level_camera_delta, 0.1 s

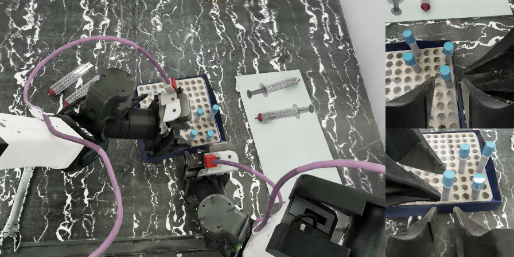R 98 657 238, -20 18 96, 98 2 20, 24. L 79 634 271, 95 30 13, 14 0 -99, 37. Camera 703, 13 90 41, 99 -14 0

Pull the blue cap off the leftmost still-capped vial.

R499499501500499500499 L510491504502498498501
